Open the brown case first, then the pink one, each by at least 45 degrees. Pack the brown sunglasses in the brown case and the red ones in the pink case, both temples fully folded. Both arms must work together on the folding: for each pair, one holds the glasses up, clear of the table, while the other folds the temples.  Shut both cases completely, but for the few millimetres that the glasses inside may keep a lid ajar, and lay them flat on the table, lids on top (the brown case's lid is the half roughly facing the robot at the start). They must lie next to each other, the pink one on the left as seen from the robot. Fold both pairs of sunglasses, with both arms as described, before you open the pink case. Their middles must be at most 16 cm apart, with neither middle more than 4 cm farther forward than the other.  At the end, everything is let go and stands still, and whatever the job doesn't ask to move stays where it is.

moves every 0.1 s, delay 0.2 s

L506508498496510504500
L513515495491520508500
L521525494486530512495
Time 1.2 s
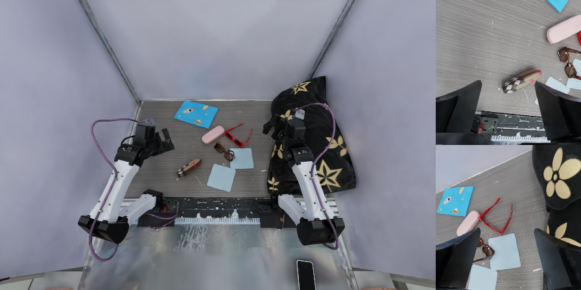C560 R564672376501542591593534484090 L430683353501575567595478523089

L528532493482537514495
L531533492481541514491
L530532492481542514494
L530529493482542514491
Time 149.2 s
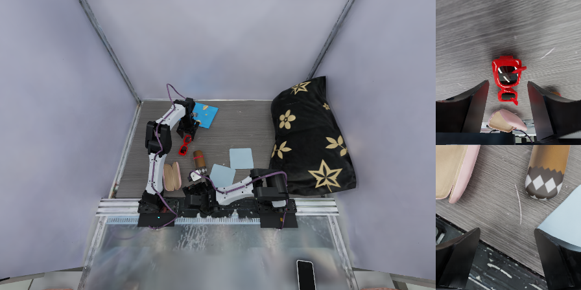C560 R468729318461558572588499548090 L448730396501600500597499475065

L498513498
L498511499
L499509500
L499507499
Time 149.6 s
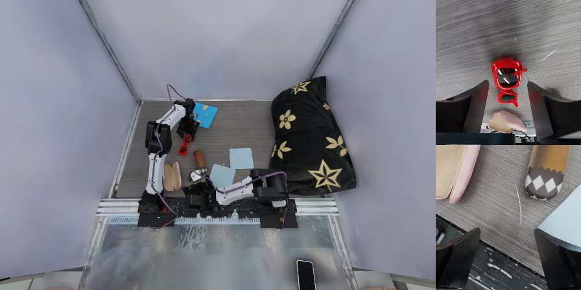C560 R468729318461558572588499548090 L448731396501600500597499475065

L499504499
hold
hold
hold
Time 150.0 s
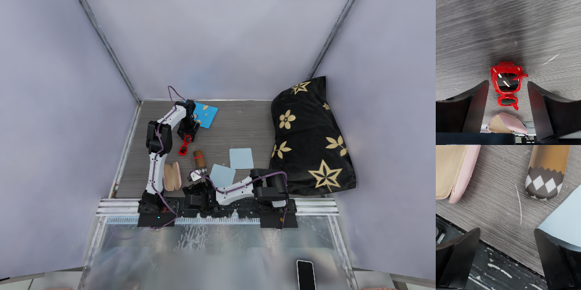C560 R468729318461558572588499548090 L448734396500600499597499475065

L499499500500500500465
L499499500500500500465
L499499500500500500474
L500499500500500500485
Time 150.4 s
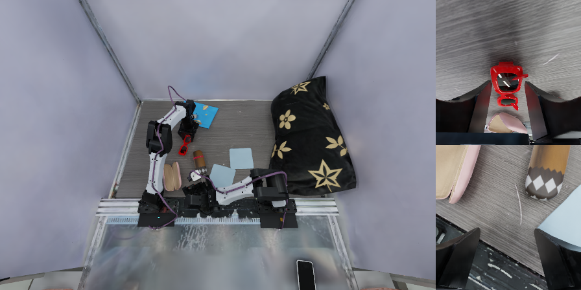C560 R468729318461558572588499548090 L448734396500600499597499475056

L500499500500500500485
L500499500500500500485
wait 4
L498486488495495501490
L495474476490490502490
L494459469490481502490
L494448465491474501490
L495444454496471500490
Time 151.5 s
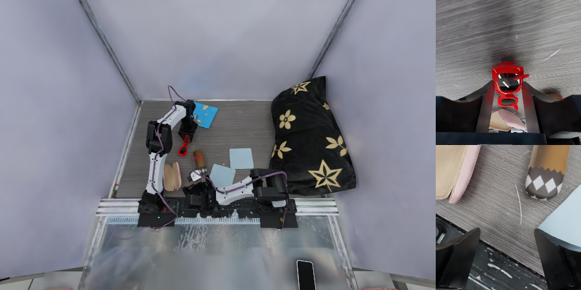C560 R468729318461558572588499548090 L448733395500600496597499476045

L495440445501470499490
L492447429505472497490
L492457424508475495490
L487474423510479494490
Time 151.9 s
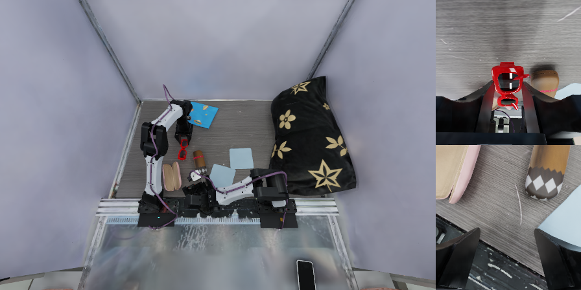C560 R468729318461558572588499548090 L445721380498599488600502501045

L484485427512481493490
L484493444512485494490
L485496458511487494490
L494498483509491495490
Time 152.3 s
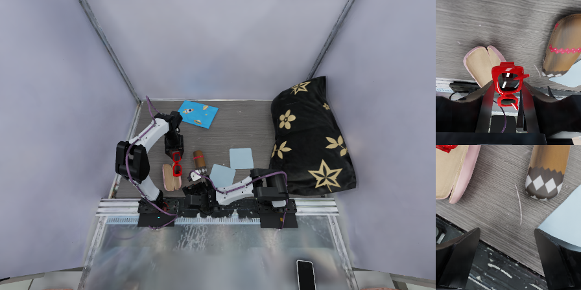C560 R468729318461558572588499548090 L439712352501600493598500519045

L500500496505494496490
L504500504503497497490
L504501505502498497490
L503501503501498497490
